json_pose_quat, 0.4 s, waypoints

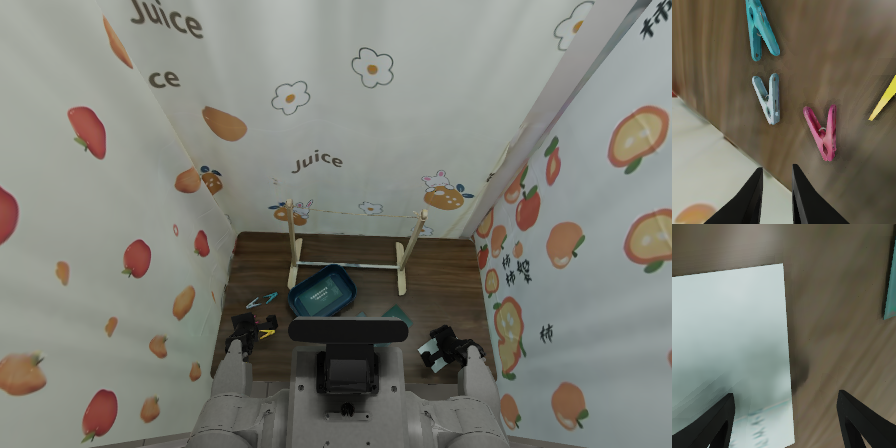R 270 -333 27, 35 18 -92, 79 47 39, 63. L 317 336 93, 56 15 -82, -79 -22 -58, 18. Camera 45 13 1304, 47 2 -88, 2 -100 -1
{"right": {"position": [0.270, -0.333, 0.027], "rotation": [0.109, 0.488, 0.849, 0.168], "gripper": 0.063}, "left": {"position": [0.317, 0.336, 0.093], "rotation": [0.239, -0.758, 0.577, -0.186], "gripper": 0.018}}

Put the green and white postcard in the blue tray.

{"right": {"position": [0.231, -0.373, 0.023], "rotation": [0.114, 0.553, 0.811, 0.157], "gripper": 0.064}, "left": {"position": [0.317, 0.336, 0.094], "gripper": 0.019}}
